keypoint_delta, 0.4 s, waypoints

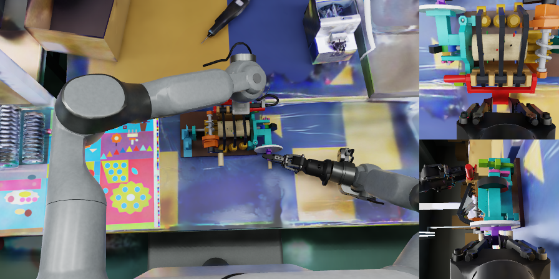R 170 1073 240, -97 7 25, 7 100 0, 13. L 68 1021 413, -1 97 23, -100 0 -4, 30. Camera 1135, 0 96 26, 100 0 0

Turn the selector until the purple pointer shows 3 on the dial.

R499501500500485500502512500 L500500500530500501470500499
